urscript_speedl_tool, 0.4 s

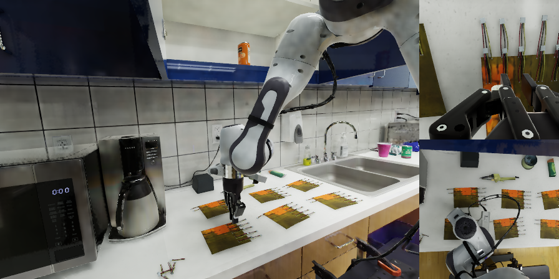R 70 376 583, -1 100 2, 31 2 -95, 20. Camera 424, -1 13 99, 100 5 0

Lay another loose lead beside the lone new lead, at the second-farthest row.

speedl(in_tool([-0.142, 0.036, 0.000, 0.00, -0.01, 0.18]), a=5)
rq_move(197)
